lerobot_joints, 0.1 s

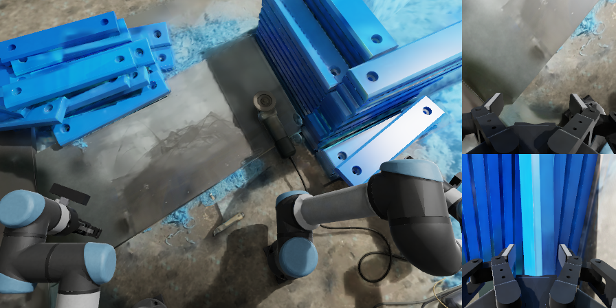R joints -294 -63 101 -71 -37 -63, 129 -798 117, 93 15 -33, -33 -6 -94, 56. L joints -204 -118 113 -84 -90 18, 318 279 306, -2 1 -100, -67 -74 1, 85. Camera 66 -71 1209, 30 -13 -94, -39 -92 0
{"right_j1.pos": -293.6, "right_j2.pos": -62.8, "right_j3.pos": 101.1, "right_j4.pos": -71.5, "right_j5.pos": -37.3, "right_j6.pos": -62.8, "right_grip.pos": 66, "left_j1.pos": -203.6, "left_j2.pos": -117.5, "left_j3.pos": 113.1, "left_j4.pos": -84.2, "left_j5.pos": -89.8, "left_j6.pos": 18.2, "left_grip.pos": 100}

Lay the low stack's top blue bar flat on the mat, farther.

{"right_j1.pos": -292.4, "right_j2.pos": -50.6, "right_j3.pos": 92.0, "right_j4.pos": -51.5, "right_j5.pos": -31.9, "right_j6.pos": -81.2, "right_grip.pos": 66, "left_j1.pos": -203.6, "left_j2.pos": -117.5, "left_j3.pos": 113.1, "left_j4.pos": -84.2, "left_j5.pos": -89.8, "left_j6.pos": 18.2, "left_grip.pos": 100}
